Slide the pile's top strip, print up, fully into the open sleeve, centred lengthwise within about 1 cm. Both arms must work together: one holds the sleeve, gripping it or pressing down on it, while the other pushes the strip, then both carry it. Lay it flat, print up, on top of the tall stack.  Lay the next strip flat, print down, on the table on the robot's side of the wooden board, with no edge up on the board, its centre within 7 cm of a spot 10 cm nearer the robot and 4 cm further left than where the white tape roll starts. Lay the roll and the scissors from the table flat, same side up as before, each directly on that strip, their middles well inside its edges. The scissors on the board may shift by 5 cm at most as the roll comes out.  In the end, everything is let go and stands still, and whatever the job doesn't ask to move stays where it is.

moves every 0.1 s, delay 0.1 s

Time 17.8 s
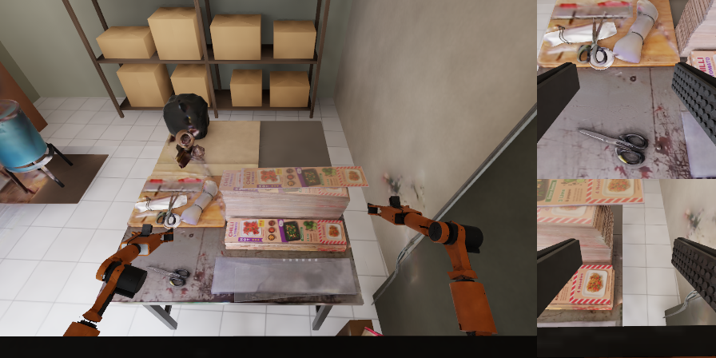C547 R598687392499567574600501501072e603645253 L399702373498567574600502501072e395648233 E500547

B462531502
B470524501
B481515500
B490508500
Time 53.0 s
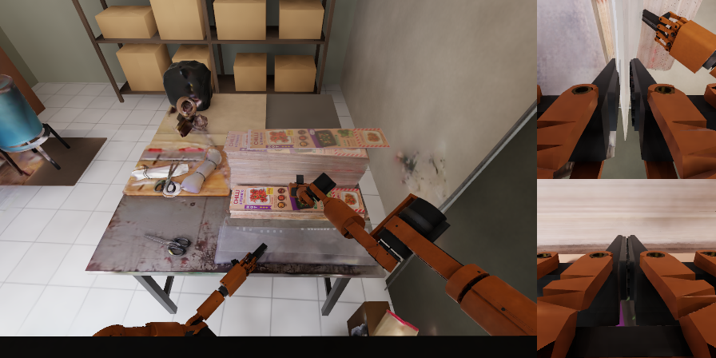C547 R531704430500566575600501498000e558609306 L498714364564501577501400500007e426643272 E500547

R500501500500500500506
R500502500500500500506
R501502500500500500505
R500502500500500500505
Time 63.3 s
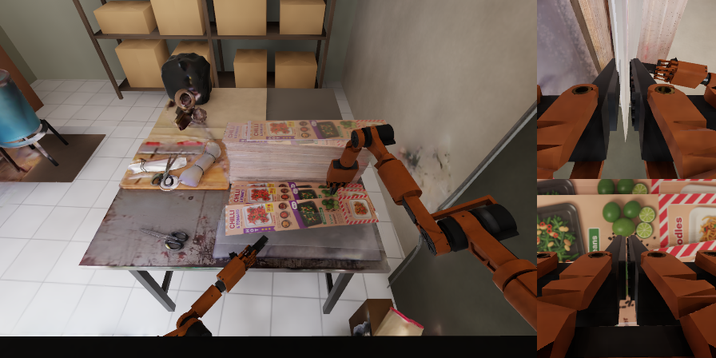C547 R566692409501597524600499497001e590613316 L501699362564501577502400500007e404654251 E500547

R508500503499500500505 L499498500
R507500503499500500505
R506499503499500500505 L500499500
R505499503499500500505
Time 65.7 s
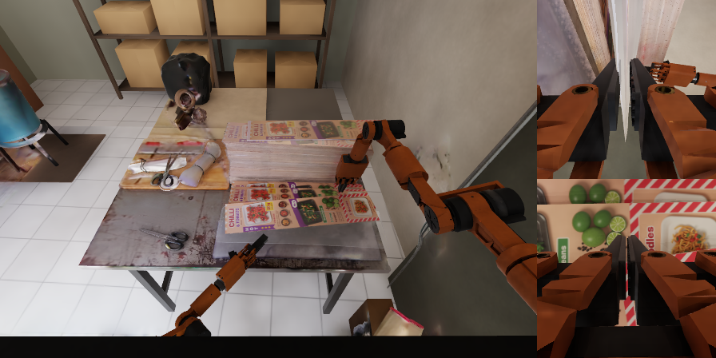C547 R574692412501598519600500497001e590603321 L501696362564501577501400500007e403654249 E500547

R500501500500500500505
R500500500500500500505
R500500500500500500505
R500500500500500500505
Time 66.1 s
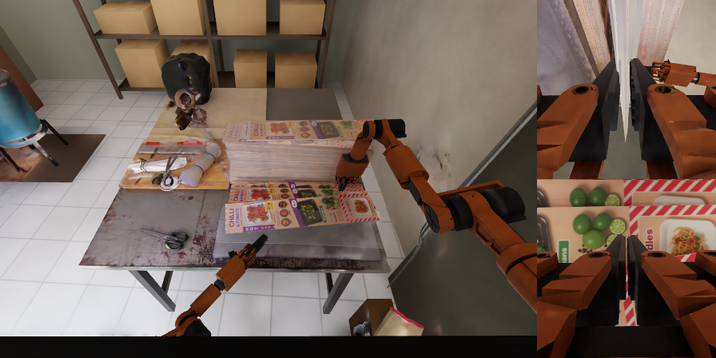C547 R574692413501598520600500497001e589603321 L501696362564501577501400500007e403655249 E500547

R500501500500500500505
R500501500500500500505
R500506504500500500505
R500513508500500500505
R500515504500500500505
R499516499499501500505 L500503499
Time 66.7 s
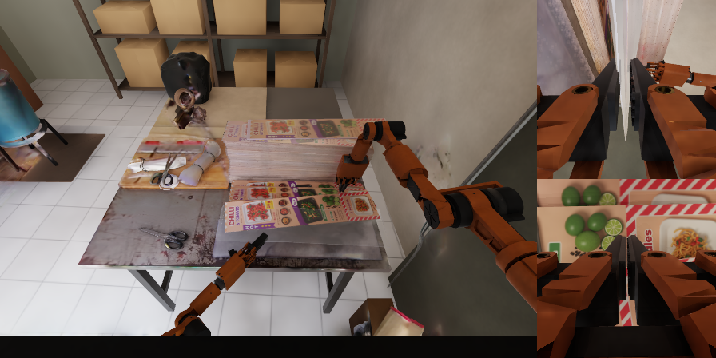C548 R571694412501598521600500497001e585602319 L497694360564501577501400500007e399655245 E500547

R500510494499500500505e498517496 Le498511493
R500507490499500500505
R500504486499500500505 L500496500
R501502485500500500505 L500495500
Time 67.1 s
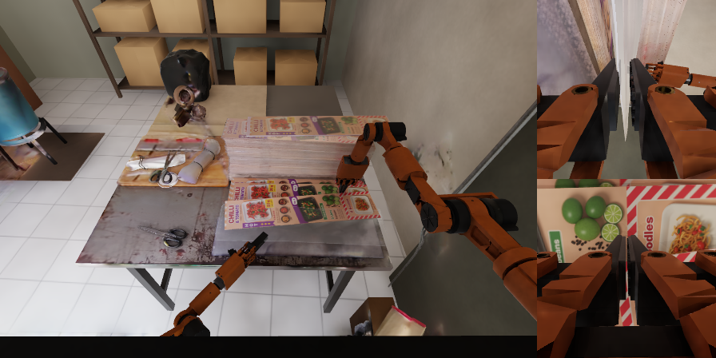C548 R572692412501598519600500497001e586604320 L499691363564501577501400500007e400653247 E500547

R501502485500500500505 L500496500
R501503485500500500505
R501502486500500500505
R501502488500500500505
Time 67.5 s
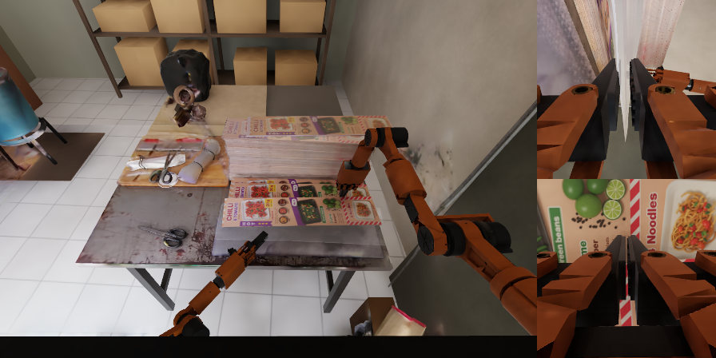C548 R572692406501598520600500498001e586613314 L499690363564501577501400500007e400653247 E500547

R500502491500500500505
R500502495500500500505
R500501496500500500505
R500500495500500500505
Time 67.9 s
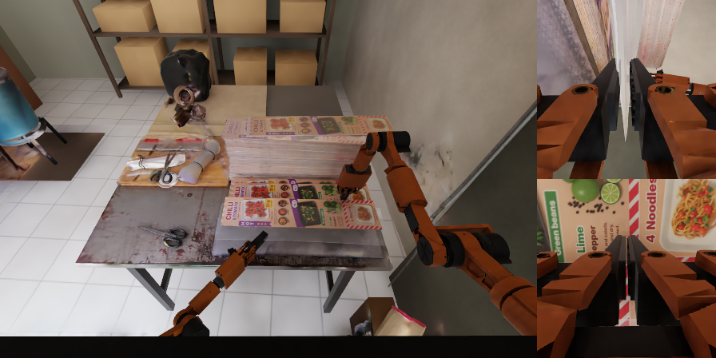C548 R572692403501598520600500498001e587617311 L499690363564501577501400500007e400653247 E500547

R500501494500500500505
R501501495500500500505
R501501495499500500505e494504496
R500501496500500500505e494503496
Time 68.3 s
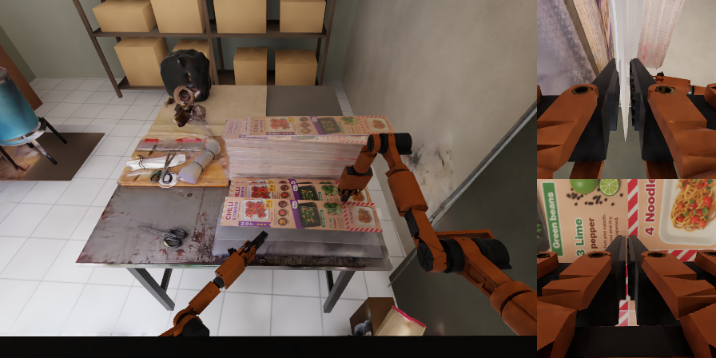C548 R574692401501598519600499497001e587619310 L499690363564501577501400500007e400653247 E500547

R500501498500501500505
R499501499500500500505
R500500500500500500505
R500501499500500500505
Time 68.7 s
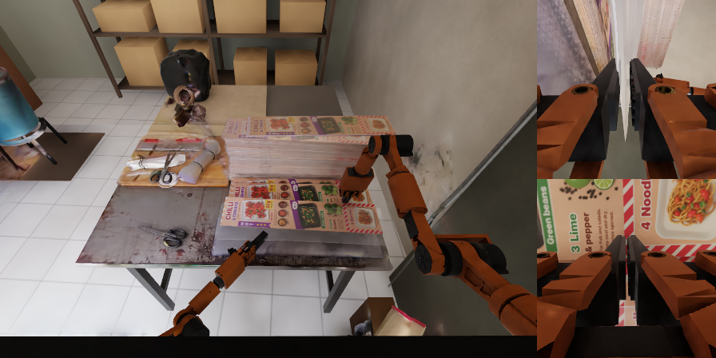C548 R573693400501598519600499497001e586620309 L499690363564501577502400500007e400653247 E500547

R500500500500500500505
R500500500500500500505
R500501500500500500505
R500501500500500500505
R498495502501500500505
R496489504501500500505
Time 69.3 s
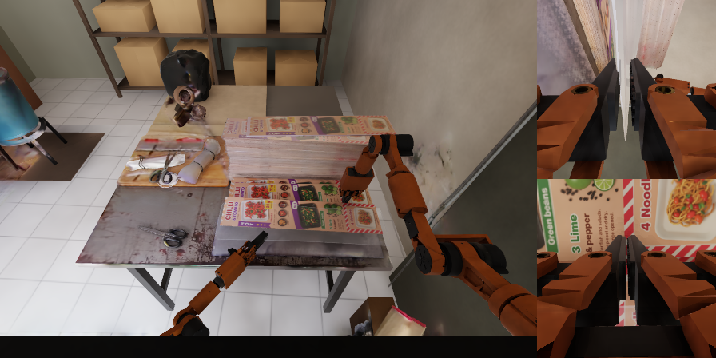C548 R573692401501598520600500497001e585620309 L499690363564501577501400500007e400653247 E500547

R496488506501500500505
R496488506501500500505
R493490503502500500505
R489493501502500500505 L500500500502500500493
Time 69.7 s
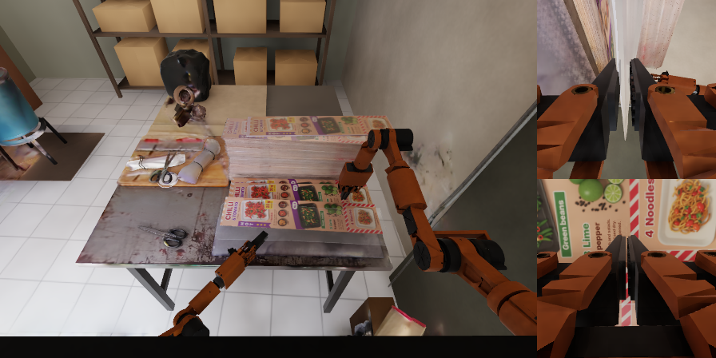C548 R571686403501597522600500497001e584619310 L499690363564501577501400500007e400653247 E500547

R487494500502500500505
R487495499502500500505
R487494499503500500505 L500500500502500500493
R487494499503500500505 L500500500503500500493
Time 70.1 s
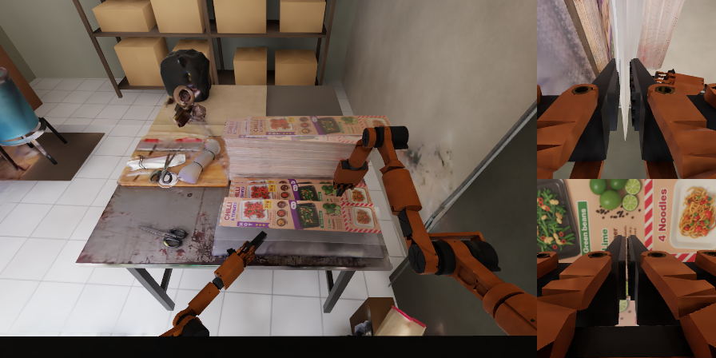C548 R565684403501597526600500497001e581620308 L498689364563499577501400498007e400653247 E500547

R488495499502500500505
R489494498502500500505 L500499499503500500493
R489493497502500500505 L500499499505500500493
R489493497502499500505 L500499500505500500493
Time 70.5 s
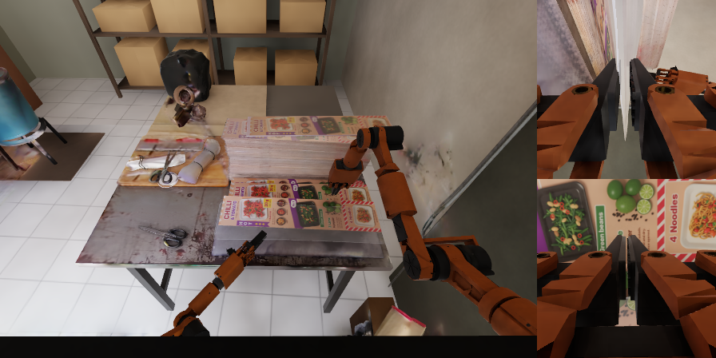C548 R561681402501596529600500497001e579621307 L497689363563496577501400494007e400653249 E500547

R489492498502499500505 L500499500504500500493
R489492498502500500505 L501499500504500499493
R488492497502500500505 L501499500505500499493
R489492497502500500505 L500498500505500500493
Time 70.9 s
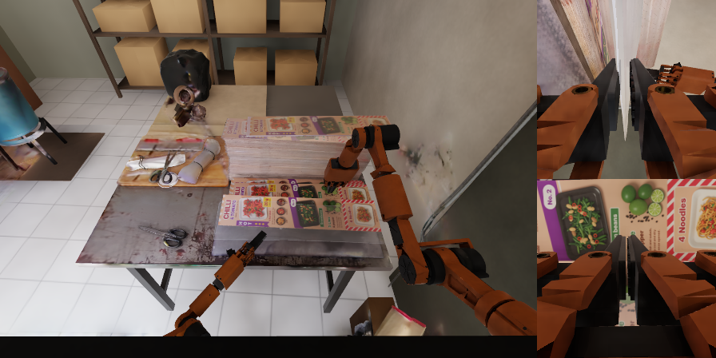C548 R556677401501595532600500497001e576622305 L497689363563492577501401489007e401653251 E500547

R489492497501500499505 L500498499504500500493
R489493497502500499505 L500499499505500500493
R488494497502500500505 L500499499505500500493
R488494496502500500505 L500498500505500500493
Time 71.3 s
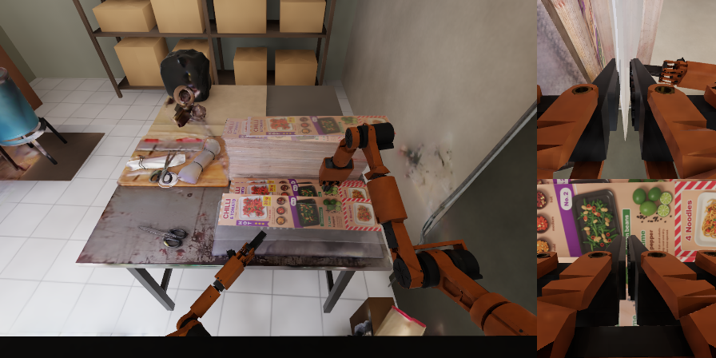C548 R551673400501594534600500497001e573623304 L497689363563488577501401484007e403652254 E500547

R487495496502500500505 L500498499505501500493
R487495496502500500505 L500498499505501500493
R488495496502500500505 L500499499505500500493
R488495495503500500505 L501498499505500499493
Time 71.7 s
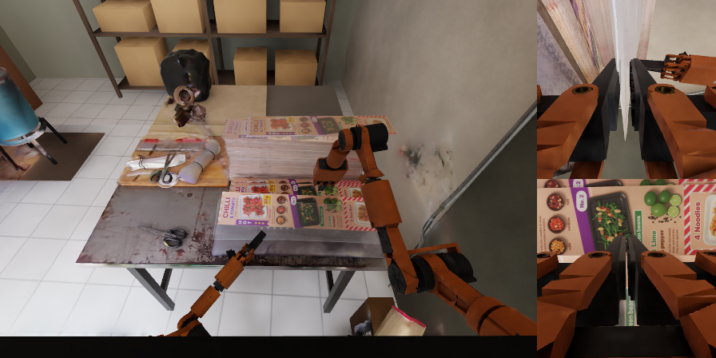C548 R546671399502593537600500497001e571624302 L497688363563483576501402478007e405652256 E500547

R492496497502500500505 L501498499504500499493
R492497497501500500505e503502500 L500498499504500500493
R489496496502500500505e503503500 L500499499505500500493
R488496495502499500505 L500498499505500500493
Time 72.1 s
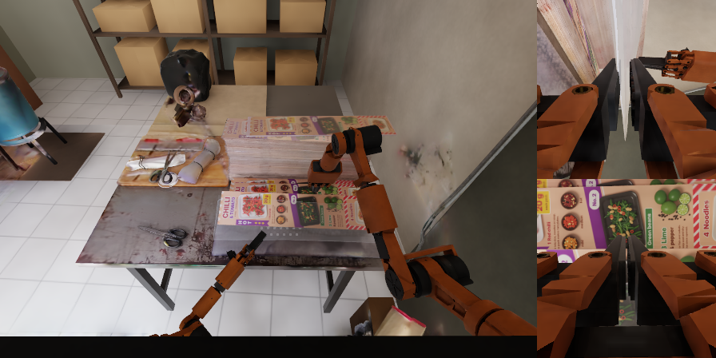C548 R541669397501592540600500497001e569625300 L497688363563479575500404473007e408651259 E500547

R488496495502500500505 L500497499505501500493
R487497494502500500505 L500498499505501500493
R487496494502500500505 L500498499505500500493
R488496495502500500505e501502499 L500497499505500499493
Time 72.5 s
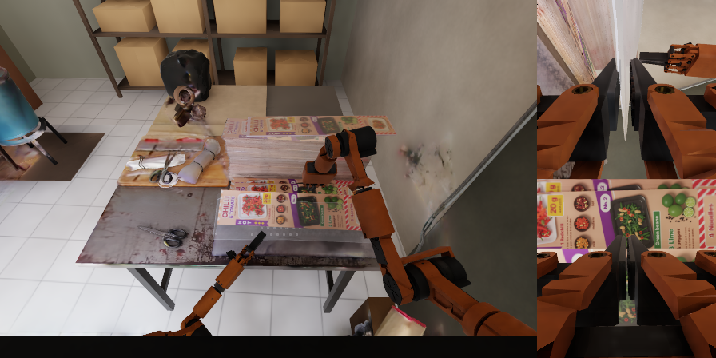C548 R537667395502590543600500497001e569626299 L497688363563475573500406467007e412650263 E500547

R492497497502500500505e506501502 L500498499504500499493
R491498496502499499505 L501497499504501500493
R490498495502500499505 L501497498504501500493
R488497494502500500505 L500497498505500500493
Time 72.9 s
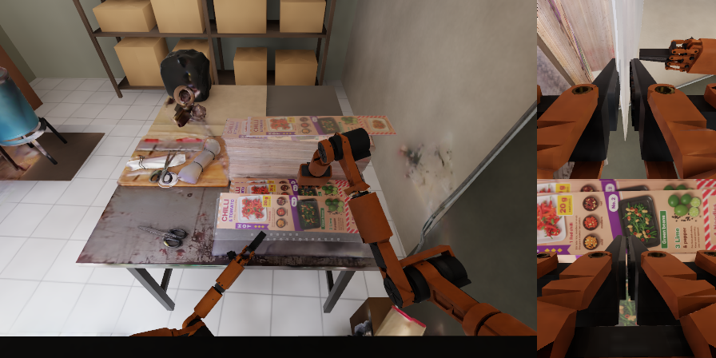C548 R532666393502589545600499497001e568627298 L497687363563471572500407463007e417649268 E500547

R488497494502500500505 L500497498505500500493
R487498494502500500505e502502500 L501497499505501499493
R487498494502500500505e503506504 L500497499506501499493e524495521
R488497495502499500505 L501495499506500500493e510503510
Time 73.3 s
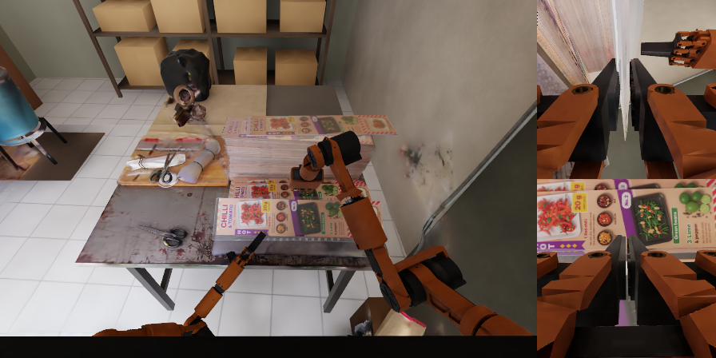C548 R525666387502588548600500497001e565629294 L496688360563466570499410457007e423647271 E500547

R493499497502499500505 L500498498503500500493
R492501498502500500505 L499499498
R488503498502500500505e500502501
R486503497502500500505e501501502
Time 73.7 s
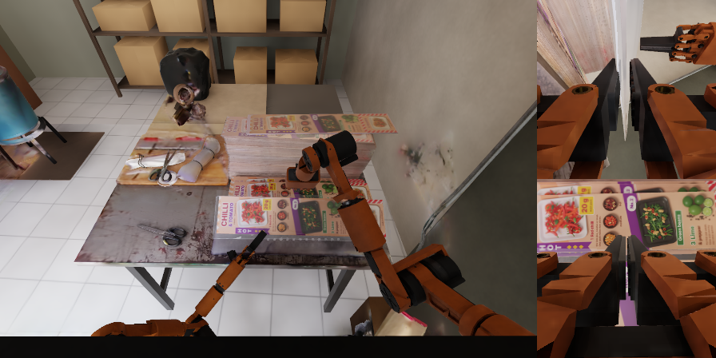C548 R521664386502586551600500497001e564629294 L496686359563465569500411455007e425645273 E500547

R487504497502500499505
R487503497503500499505
R486503497503500500505
R490503498502500500505e502501503
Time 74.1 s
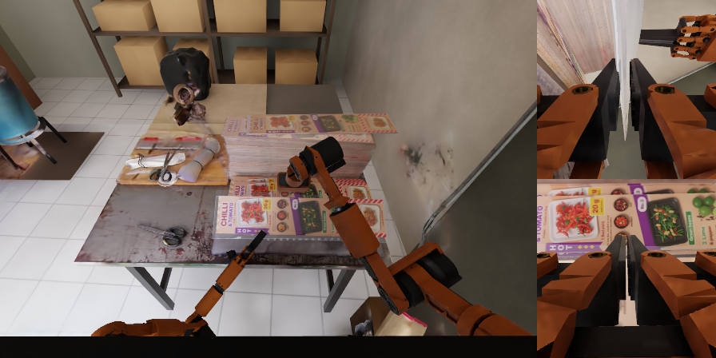C548 R516664385502584554600499497001e564629293 L496685359563465569500411455007e425645274 E500547

R495507501500500500505e507500507
R499510504500499500505
R501511505500500500505
R501511505500500500505
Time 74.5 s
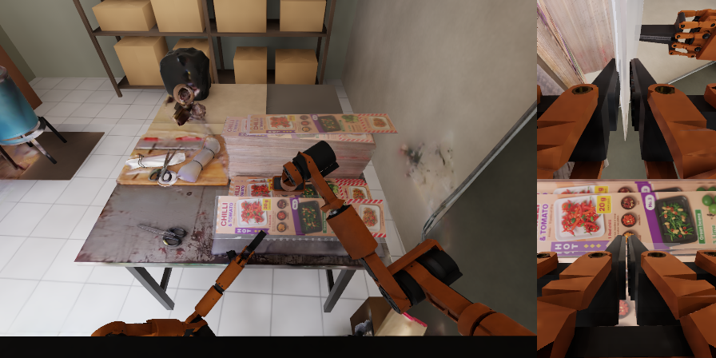C548 R514667386502584554600500497001e565629294 L496685359563465569500411454007e425645274 E500547

R500510502500500500505
R500509499500500500505e507503503
R500507495500500500505e508504503
R501506492500500500505
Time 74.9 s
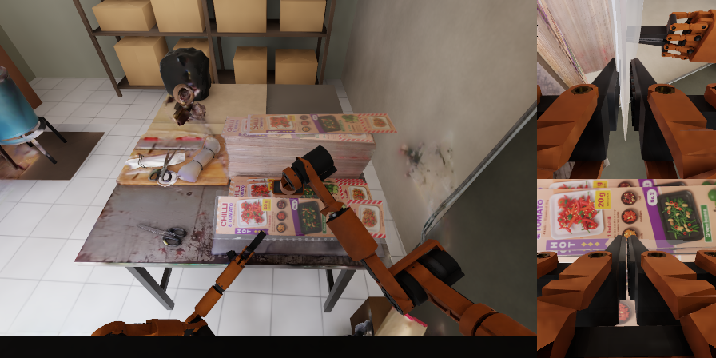C548 R514671386502584554600500497001e566630293 L495686359563465569500411455007e425645274 E500547

R500505491500500500505
R500505491500500500505
R500504493500500500505
R500504495499500499505e506501504
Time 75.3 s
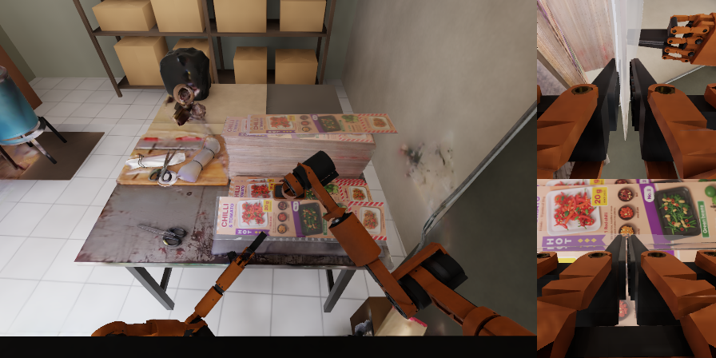C548 R515672384502583556600500496001e568631293 L496686358564465568500411455007e425645274 E500547

R499502497499500500505e506499507
R499499499500499500505
R500495498500499500505
R500490497499500500505
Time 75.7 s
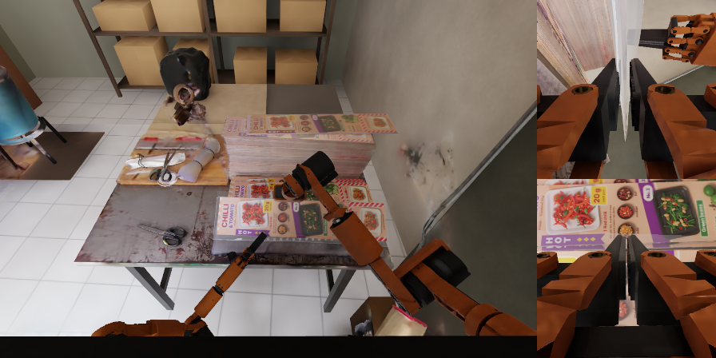C548 R515671383503583556600499496001e570631294 L496686358564465568500411454007e425645274 E500547

R500493498499500500505
R501493497500500500505
R503490495500500500505
R504488495500500500505e506498507
